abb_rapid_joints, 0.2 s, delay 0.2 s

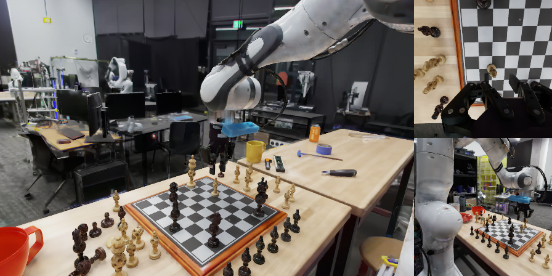R joints 1 5 -7 -123 2 127 -6, 544 -48 120, -2 2 -100, 2 100 2, 42. Camera 50 477 420, 70 -67 -25, -68 -73 4
MoveAbsJ [0.9,4.8,-6.5,-122.6,2.5,126.8,-6.2], vmax, fine, tool0;
g_MoveTo 42.5;

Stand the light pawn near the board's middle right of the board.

MoveAbsJ [0.9,5.7,-6.6,-122.1,1.6,128.3,-6.8], vmax, fine, tool0;
g_MoveTo 41.6;
